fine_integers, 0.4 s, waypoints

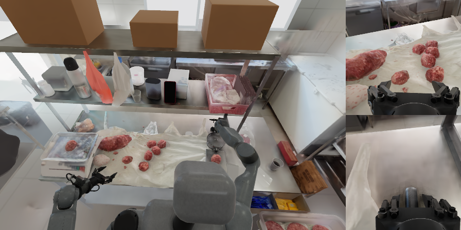R 801 -323 12, 51 -5 -86, -11 -99 0, 50. L 303 439 193, 76 -33 -56, -40 -92 -1, 89. Camera -116 35 1145, 70 2 -72, 5 -100 1
80057,-32324,1193,29978,-1675,8321,4972,30273,43923,19263,25711,-5422,13596,8940

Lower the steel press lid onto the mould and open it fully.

80312,-32309,1131,29955,-1661,8300,4986,30273,43923,19263,25711,-5422,13596,8940
